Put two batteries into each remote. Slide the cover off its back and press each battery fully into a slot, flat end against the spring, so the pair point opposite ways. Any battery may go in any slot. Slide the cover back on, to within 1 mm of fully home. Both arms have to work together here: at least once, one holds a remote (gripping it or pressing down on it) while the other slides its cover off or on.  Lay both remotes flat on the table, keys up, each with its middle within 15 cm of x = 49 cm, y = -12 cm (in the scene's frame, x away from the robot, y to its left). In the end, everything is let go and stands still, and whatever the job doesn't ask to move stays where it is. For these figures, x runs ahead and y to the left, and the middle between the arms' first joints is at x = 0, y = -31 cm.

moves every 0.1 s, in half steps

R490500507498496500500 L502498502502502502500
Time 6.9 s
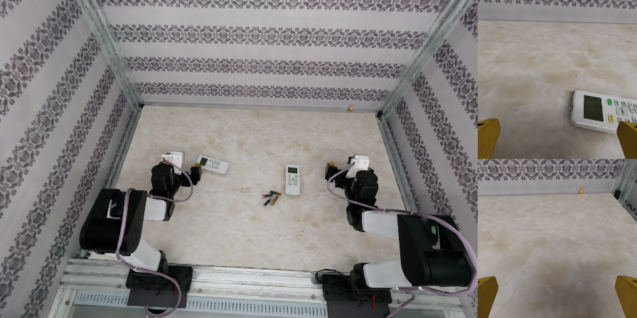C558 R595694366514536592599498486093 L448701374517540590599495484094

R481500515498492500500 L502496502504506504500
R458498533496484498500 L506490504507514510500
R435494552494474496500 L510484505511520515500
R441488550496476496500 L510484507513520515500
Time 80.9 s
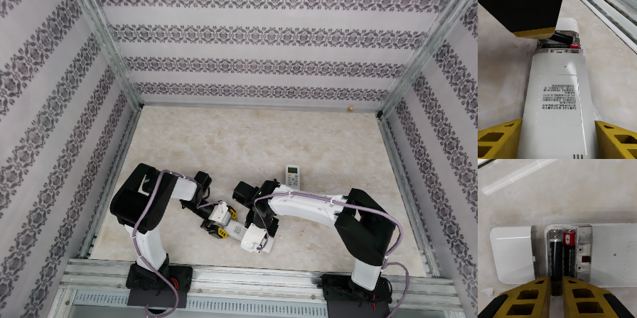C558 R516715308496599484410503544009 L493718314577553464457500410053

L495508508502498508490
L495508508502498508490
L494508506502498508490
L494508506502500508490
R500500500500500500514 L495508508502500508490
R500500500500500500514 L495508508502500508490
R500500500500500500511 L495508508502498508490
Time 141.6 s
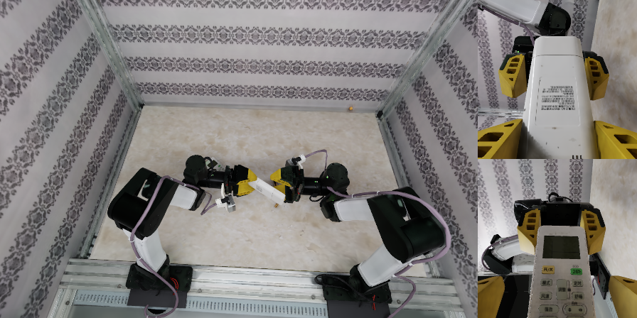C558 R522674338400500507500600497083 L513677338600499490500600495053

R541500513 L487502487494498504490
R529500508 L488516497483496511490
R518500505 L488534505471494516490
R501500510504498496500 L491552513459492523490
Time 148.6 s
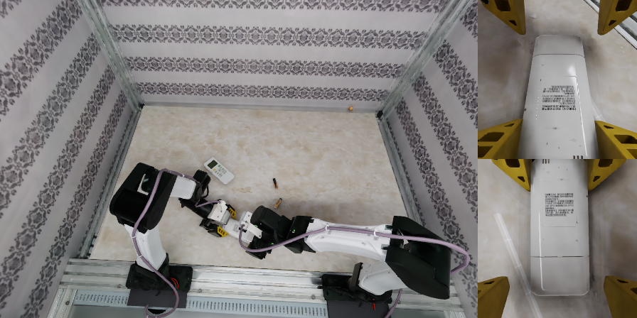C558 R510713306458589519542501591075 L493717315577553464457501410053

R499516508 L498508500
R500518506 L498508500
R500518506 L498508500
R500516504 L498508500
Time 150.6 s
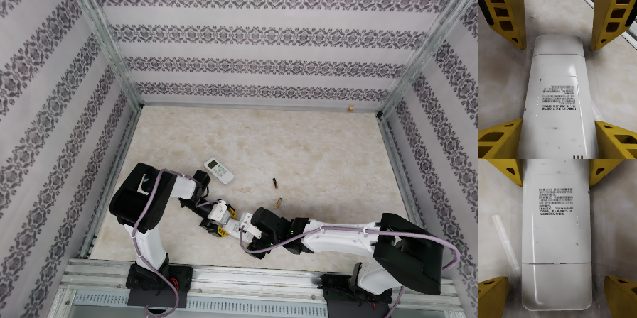C558 R509717307457588520542500591066 L493717315577554464457501410053

R500500498500500500463 L498508500
R500500498500500500481 L498508500
R500500498500500500487 L498508500
R500500498500500500486 L498508500
R500500498500500500486 L498508500
R502500498 L498508500
R506500496 L498508500
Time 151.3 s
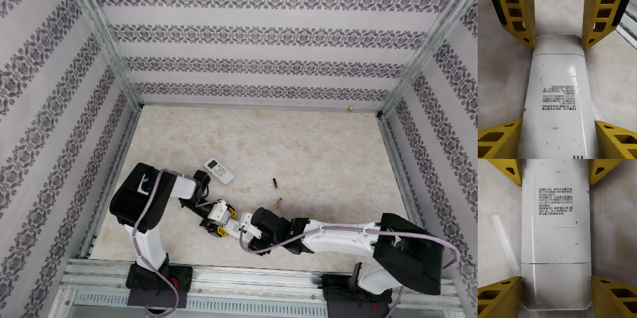C558 R509717307457588520542500591052 L493717315577554464457501410053

R512500493 L498508500
R519500491 L498508500
R527498486 L498508500
R535498482 L498508500
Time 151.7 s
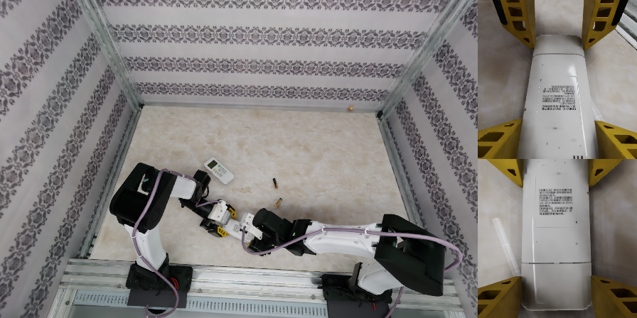C558 R509717307454586521542501591052 L493717315576553464457501410053

R545498477496500494490 L496508500
R551496477496500492490 L494508502
R547498481498500492490 L494508504
R539498486498500492490 L494508504
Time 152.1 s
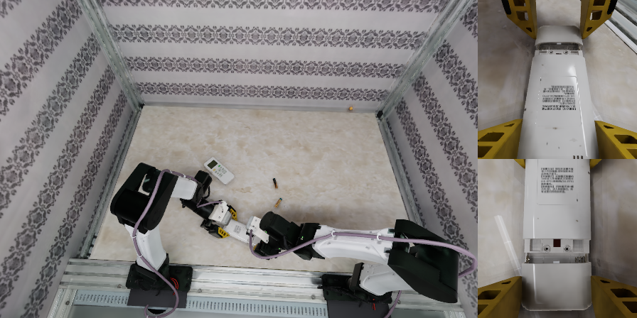C558 R514717304454587520542501591052 L493717314576553463456500410053

R533498488498500494490 L494508504
R533496488498500494490 L494508504
R529496490498502494490 L494508504
R528502492500502494490 L494508504
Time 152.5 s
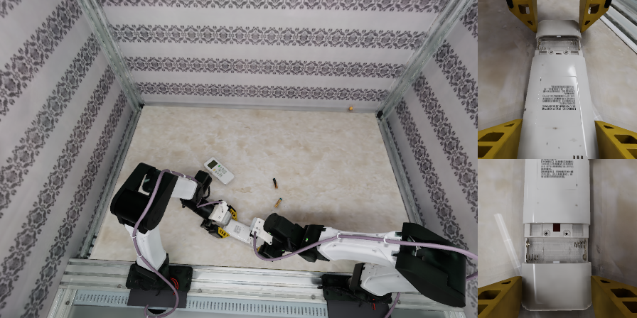C558 R517717303454587520542501591052 L493717314576553463456500410053

R526506494 L494508504
R524506493 L494508504
R520508495 L494508504
R510500499 L494508504
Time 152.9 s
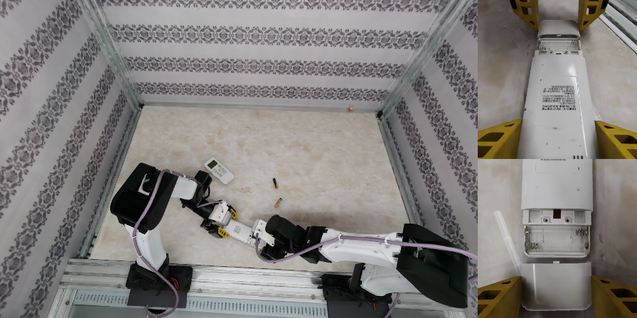C558 R519718302455587519542501591052 L493717314576553463456500410053

R510500499 L494508504
R510500499 L494508504
R512500499 L494508504
R512500499 L494508504
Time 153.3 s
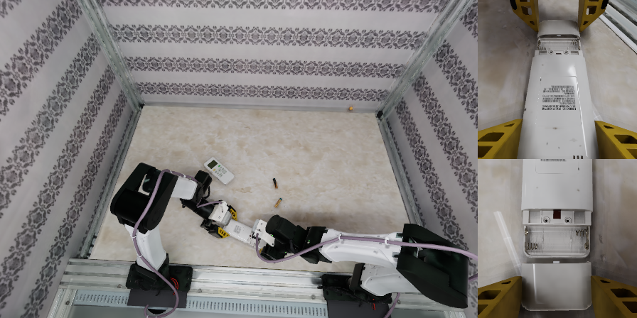C558 R518718302455587519542501591052 L493717314576553463456500410053

R510500497 L494508504
R510500499 L494508504
R508500499 L494508504
R506500500 L494508504
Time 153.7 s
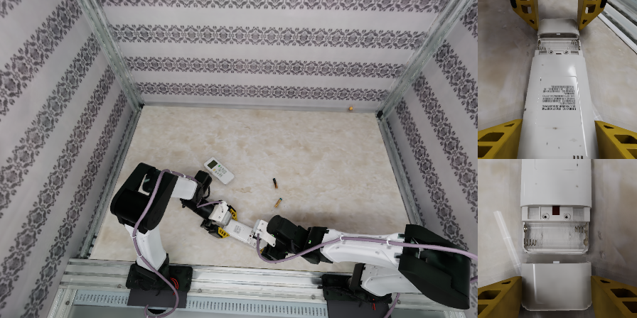C558 R519718302455587519542501591052 L493717314576553463456500410053

R504500500 L494508504
L494508504
L494508504
L494508504
L494508504
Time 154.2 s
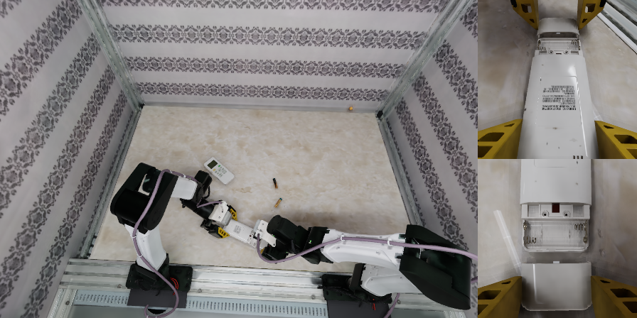C558 R520718301456587519542501591052 L493717314576553463456500410053

R502500500500500498520 L494508504
R500500502500500500520 L494508504
R498498502500500500515 L494508504
R492494504 L494508504
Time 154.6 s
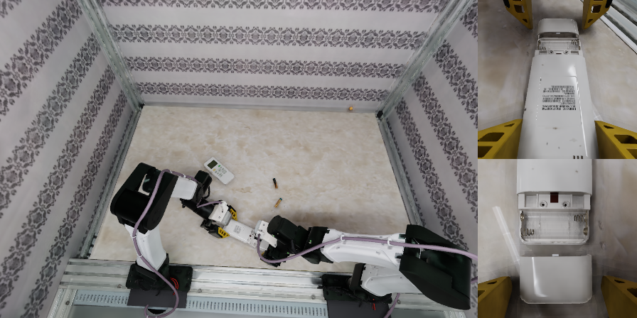C558 R521719301458589519542501591070 L493717314576553463456500410053

R490494505 L494508504
R490494505 L494508504
R490486505 L494508504
R490480505 L494508504
R490466507500504504500 L494508504
R491454511500508502500 L494508504
R493452516496520500490 L494508504
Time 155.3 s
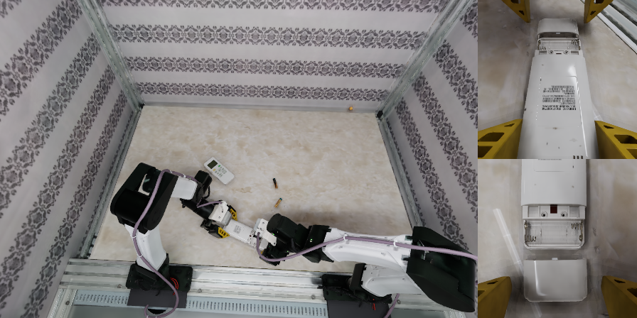C558 R520715302457588520543501590069 L493717314576553463456500410053

R501456520492530497490 L494508504
R509470523486542493484 L494508504
R514476527483550491489 L494508504
R516482529483556489484 L494508504
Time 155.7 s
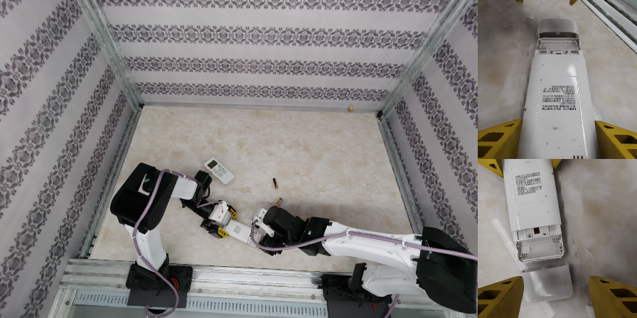C558 R519708307461589524559504581049 L493717314576553463456500410053

R518490529483558487489 L494508504
R522498527483560487484 L494508504
R524498527485562487489 L494508504
R522496529487562487486 L494508504
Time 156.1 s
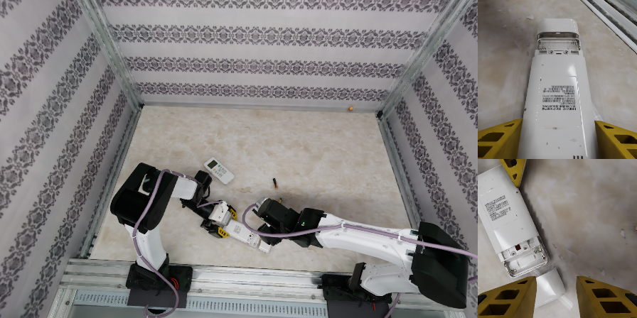C558 R520705312471592527578506562029 L493717314576553463456500410053

R522494529489564487491 L494508504
R524494531491564489493 L494508504
R526494528491564487500 L494508504
R528498528493564486500 L494508504
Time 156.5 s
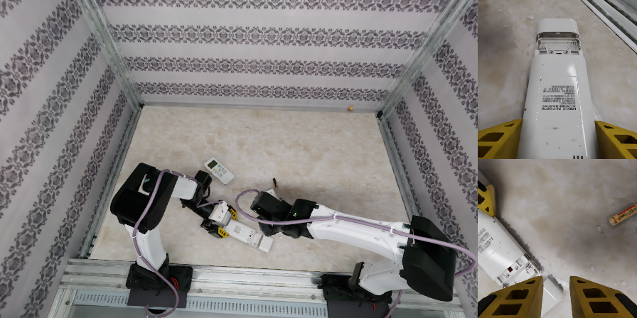C558 R520702317482593531593505537020 L493717314576553463456500410053

R528498528495564486500 L494508504
R530504528497564488500 L494508504
R532508528499564488500 L494508504
R532514528501564488500 L494508504
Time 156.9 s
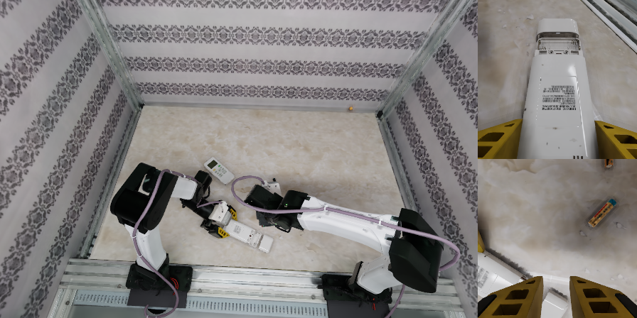C558 R522701323493594534600504509020 L493717314576553463456500410053

R532520528503564486500 L494508504
R530522528505564488500 L494508504
R532526530507564488500 L494508504
R532526530509562487500 L494508504
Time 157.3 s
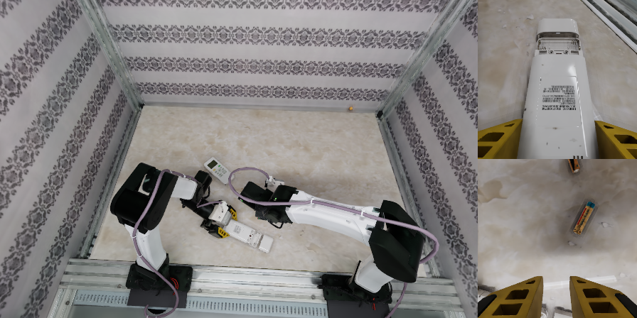C558 R524704328506593536598502480020 L493717314576553463456500410053

R532526530511562487500 L494508504
R534526528511556489500 L494508504
R535524522509548489500 L494508504
R535520518507538488500 L494508504
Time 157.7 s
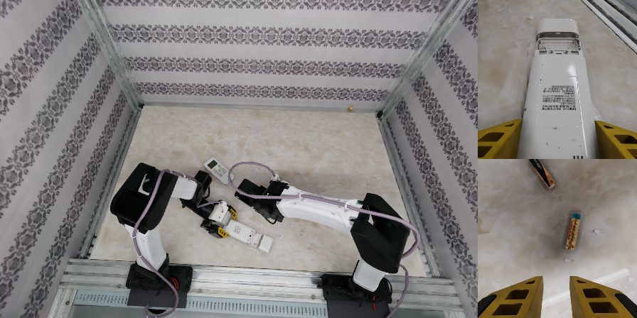C558 R526706332515591538591503459020 L493717314576553463456500410053

R531518514505528488500 L494508504
R527518510503520488500 L494508504
R529520508503516488500 L494508504
R526520506501512488500 L494508504
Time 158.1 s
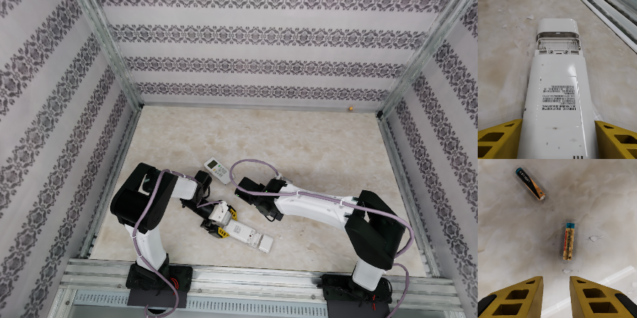C558 R528708335519590539586504449020 L493717314576553463456500410053

R526520504501508488500 L494508504
R524522504499506488500 L494508504
R522522503499504488500 L494508504
R520522501499504490500 L494508504
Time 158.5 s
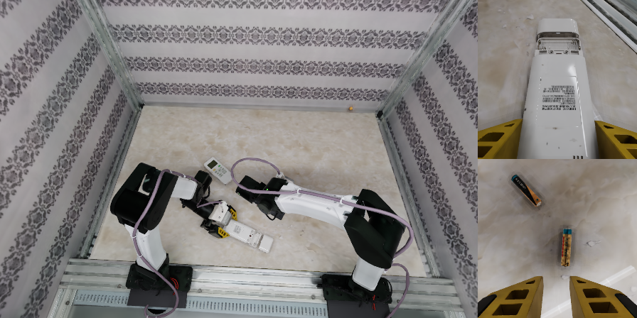C558 R529708336521590539585503447020 L493717314576553463456500410053

R518520499499504490500 L494508504
R516520497499502490500 L494508504
R516520497499502490500 L494508504
R516520497499502490500 L494508504
R514520497499502490500 L494506504
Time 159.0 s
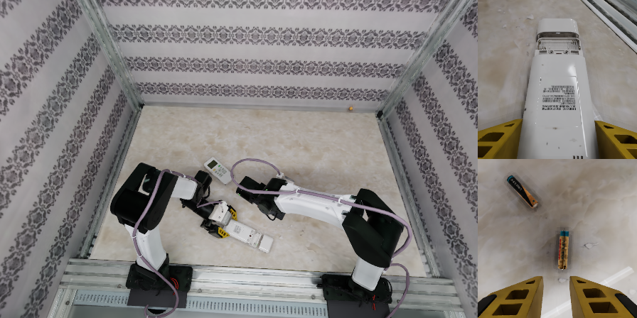C558 R531709336523589539585501447020 L493717314576554463456500410053

R510514497500502494500 L494508504
R506506500 L494508504
L494508504
L494506504
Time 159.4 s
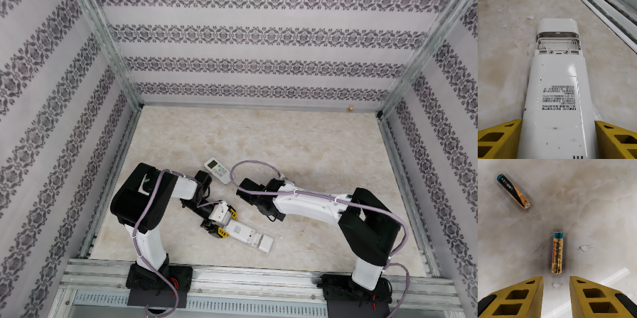C558 R532711335525589538584499446020 L493717314576554463456500410053

L494508504
L494508504
R500502500500502500500 L494506504
R502506502500504500500 L494508504
R504516504500508500500 L494508504
R506526506500512500500 L494506504
R504532506498510500500 L494508504
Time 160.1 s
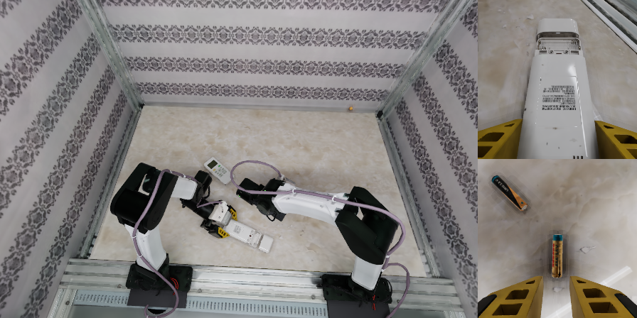C558 R532713336527589538582500443020 L493717314576554463456500410053

R504530504500508500500 L494508504
R502524502 L494506504
R500520500 L494508504
R498520502 L494506504
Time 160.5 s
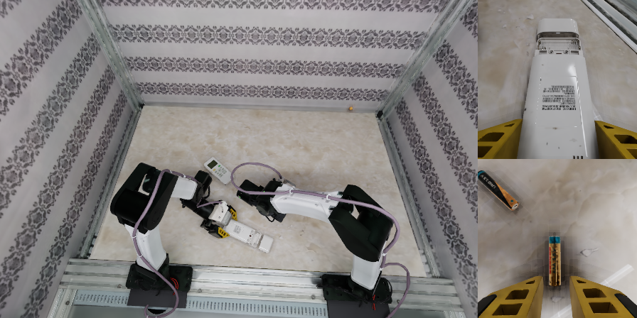C558 R533716336527589537581500441020 L493717314576554463456500410053

R498520502 L494508504
R498516502 L494508504
R500514500 L494508504
R500512500 L494506504
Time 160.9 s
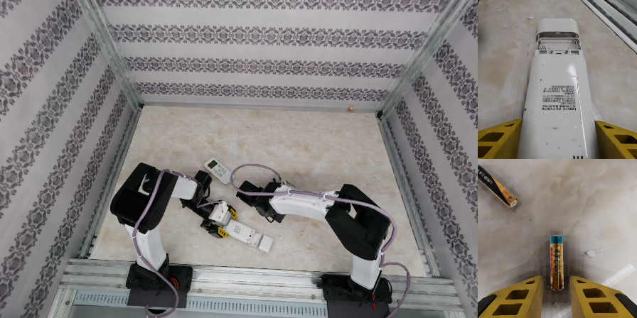C558 R532718336527589537581500441020 L493717314576554463456500410053

R502512500 L494506504
R502510500 L494508504
R502506500 L494506504
R502504500 L494508504
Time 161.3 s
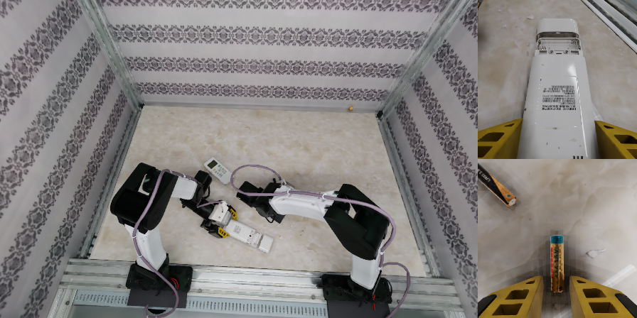C558 R532719337527589537581501441020 L493717314576554463456500410053

R502504500 L494508504
R502504498 L494506504
L494506504
L494508504
L494508504
L494508504
L494506504
L494506504
L494508504
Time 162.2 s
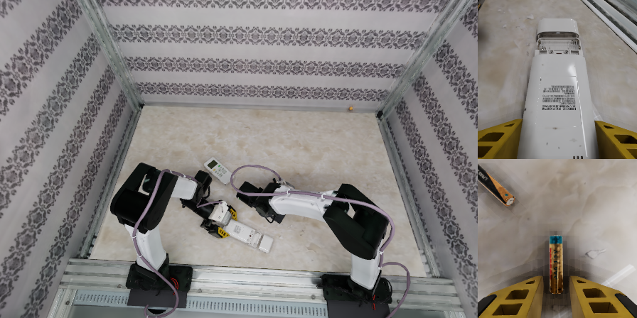C558 R533719336527589537581500441020 L493717314576554463456500410053

R500500500498500500479 L494506504
R500500500498500500479 L494506504
R500500500498500500492 L494508504
R500500500498500500492 L494508504
R500500500498500500492 L494508504
R500496500 L494508504
R500492500 L494506504
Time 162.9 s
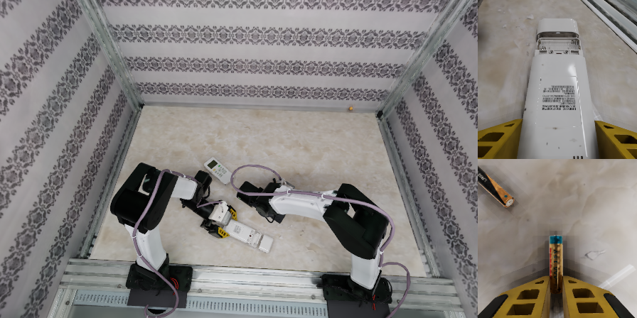C558 R533719337528589537580500440009 L493717314576554463456500410053

R498482498 L494506504
R496472496 L494508504
R485454487496496502492 L494506504
R475440480496494504492 L494506504
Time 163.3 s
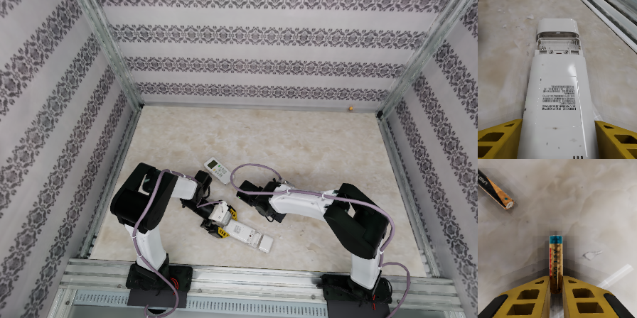C558 R533718337529589536580498440009 L493717314576554463456500410053

R453424457493492508492 L494506504
R436412436489488513492 L494508504
R427414420487486517492 L494508504
R434424414483488517492 L494506504
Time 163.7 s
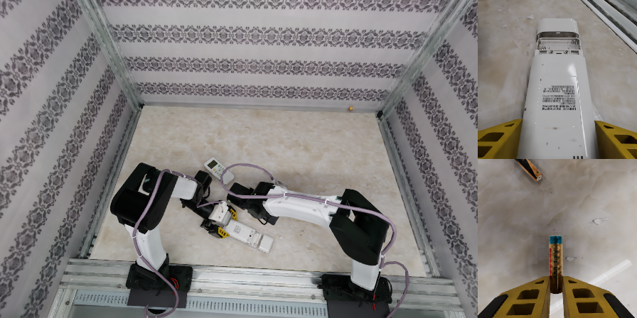C558 R525711332524590536583500445009 L493717314576554463456500410053

R446436413483492513492 L494506504
R450450409481492513492 L494506504
R450458405481492513492 L494508504
R454466405479492513492 L494506504
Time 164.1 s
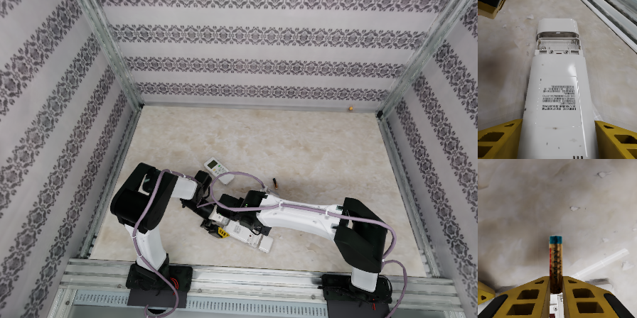C558 R516707320518593530586499450009 L493717314576554463456500410053

R456474409481492513492 L494506504
R461480416481494511492 L494506504
R467486424483494509492 L494508504
R474488438485496509492 L494506504
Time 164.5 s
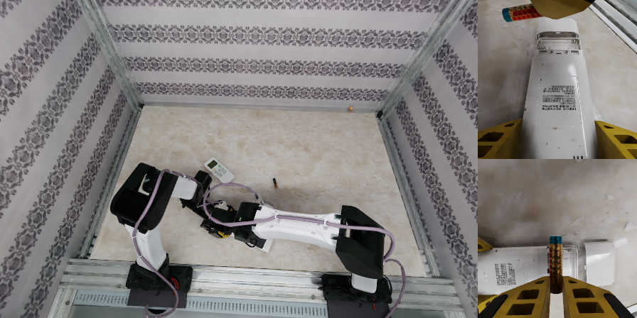C558 R510706309513596524589500454009 L493717314576554463456500410053

R481496447486496507492 L494506504
R485500455488496505492 L494506504
R488504461488496505492 L494506504
R488508463490496505492 L494506504
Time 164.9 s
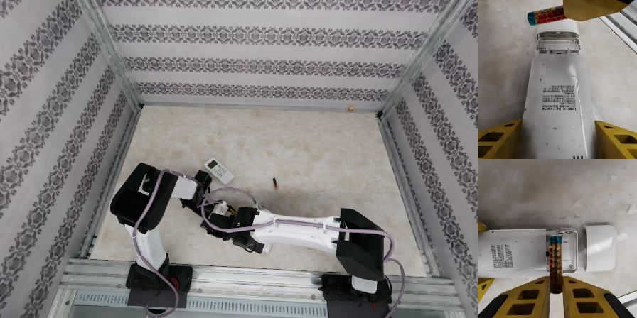C558 R508707305512597522589500455009 L493717314576554463456500410053

R490508467490498505492 L494506504
R492514472492498504492 L494506504
R493516480492498504492 L494506504
R493516484492498504492 L494508504
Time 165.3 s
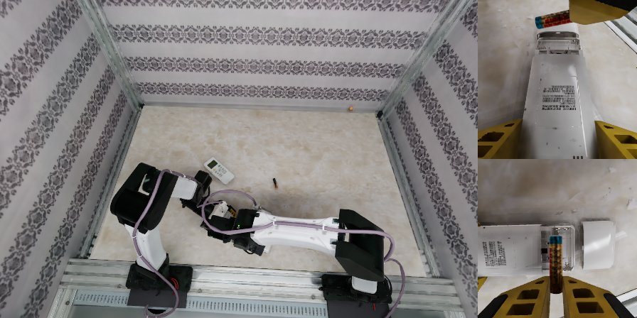C558 R509708304512597520589499455009 L493717314576554463456500410053

R491512487494496504492 L494506504
R493512488494496504492 L494506504
R493510486494498504492 L494506504
R493506486494496504492 L494506504
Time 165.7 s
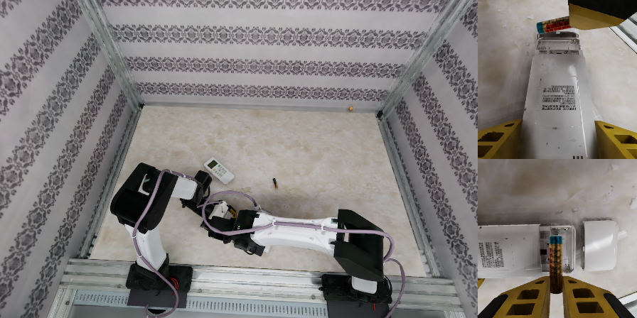C558 R509709304511597520589499455009 L493717314576554463456500410053

R491504487494496504492 L494506504
R491504487494496502492 L494506504
R493504484494496502492 L494506504
R493504488494496502492 L494506504
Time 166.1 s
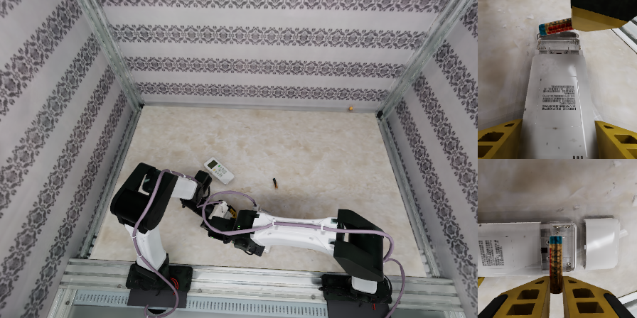C558 R508710303510598519589499455009 L493717314576554463456500410053

R496502492 L494506504
R498500494 L494506504
R500500496 L494506504
L494506504
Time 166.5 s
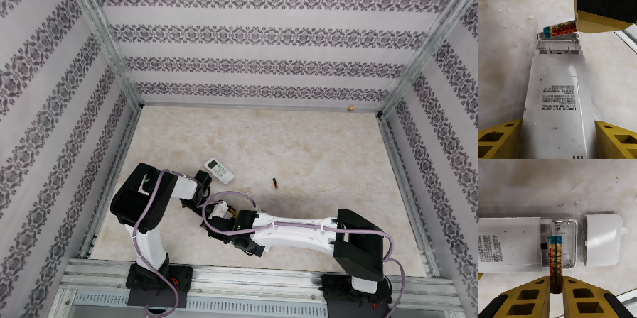C558 R508710302510598517590499456009 L493717314576554463456500410053

L494506504
L494506504
L494506504
R498504498 L494506504
R498508498 L494506504
R498516498498500500492 L494506504
R498520498 L494506504
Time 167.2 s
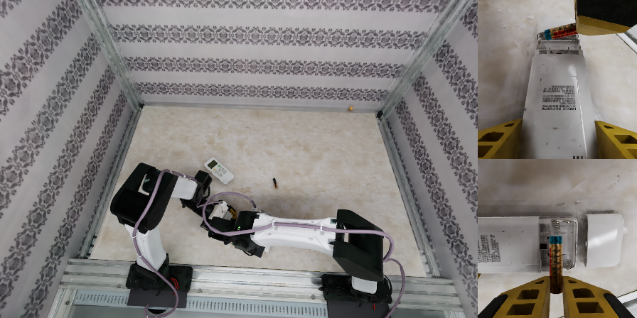C558 R508711302509598517590499456009 L493717314576554463456500410053

R498522498498502498492 L494506504
R500522500 L494506504
R500522504 L494506504
R500516504 L494506504
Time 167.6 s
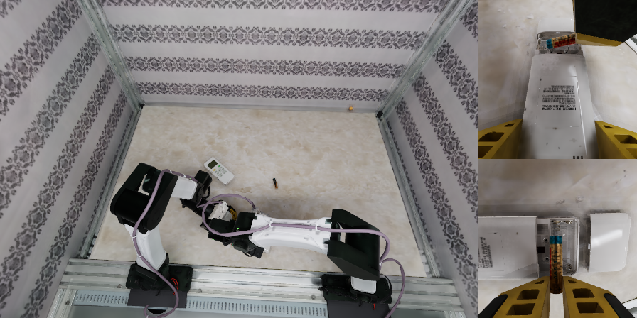C558 R508714302510598516590498456009 L493717314576554463456500410053

R500514506 L494506504
R502510508 L494506504
R502508508 L494506504
R500506506 L494506504
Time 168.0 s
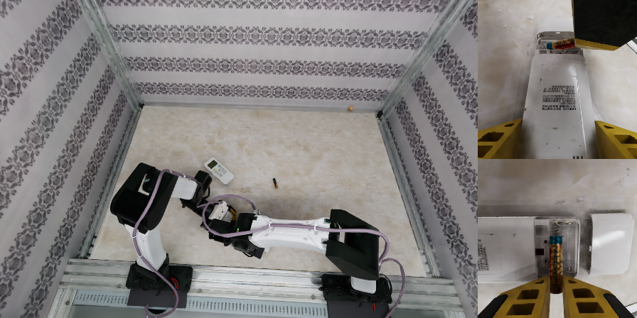C558 R508715302510598516590498456009 L493717314576554463456500410053

R500504504 L494506504
R500504504 L494506504
R500504504 L494506504
R500502504 L494506504
R500502504 L494506504
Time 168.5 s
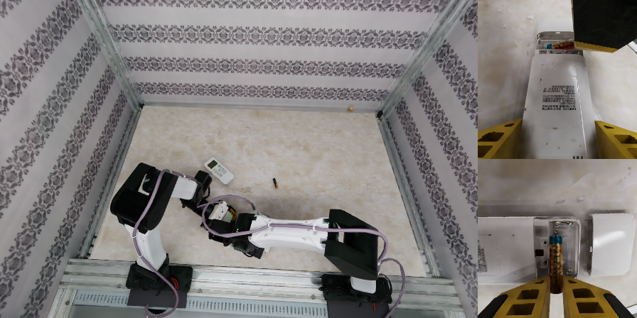C558 R508715302510598516590498456009 L493717314576554463456500410053

L494506504
L494506504
L494506504
L494506504
L494506504
L494506504
L494506504
L494506504
R500500502500500500514 L494506504
R498500500500500500514 L494506504
R498500500500500500511 L494506504
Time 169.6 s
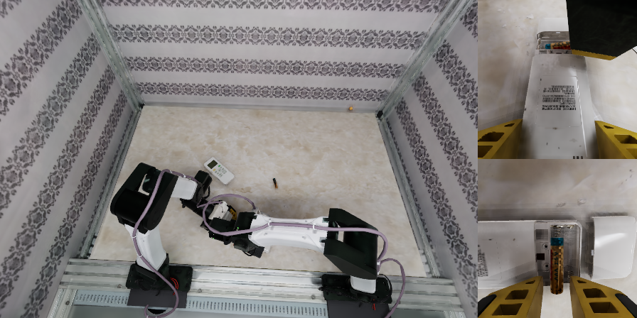C558 R508716303510598516589498455021 L493717314576554463456500410053

L494506504
L494506504
L494506504
R500492498 L494506504
R500488498502498500500 L494506504
R498482496514498495500 L494506504
R498476494525498490500 L494506504
R498474496531498488500 L494506504
R500474496533498486500 L494506504
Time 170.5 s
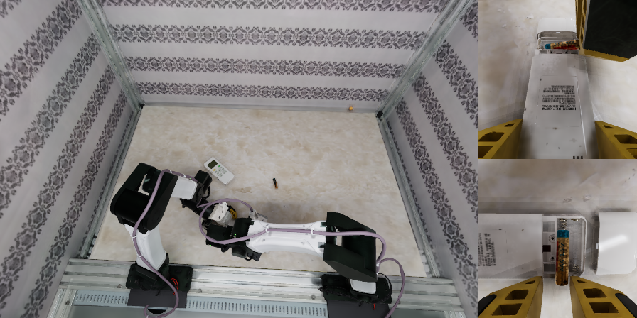C558 R506715302511596524591500458021 L493717314576554463456500410053

R508478501525502486500 L494506504
R514480505517504489500 L494506504
R516480505511504491500 L494506504
R514480503507502492500 L494506504
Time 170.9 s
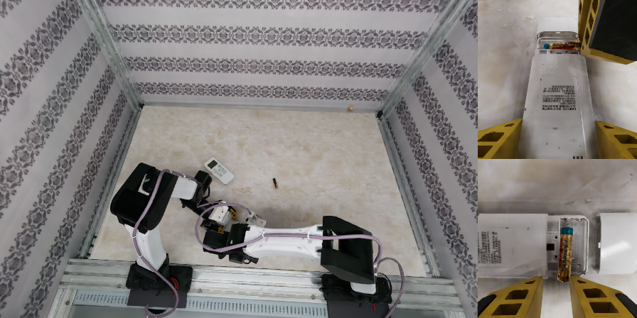C558 R506715302513594530590501457021 L493717314576554463456500410053

R514480501507502492500 L494506504
R514482499505502492500 L494506504
R512484497506502494500 L494506504
R510490495 L494506504
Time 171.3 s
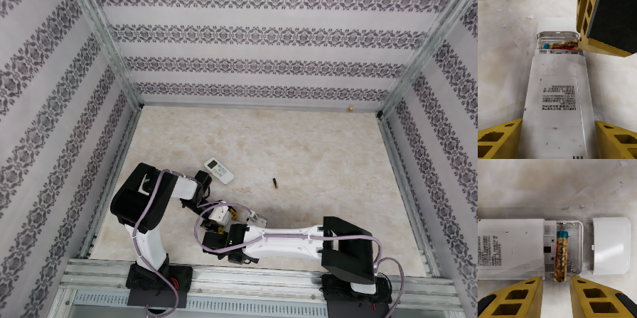C558 R507713302516593532590500456021 L493717314576554463456500410053

R506494498 L494506504
R502494500 L494506504
R498496500 L494506504
R498496500 L494506504
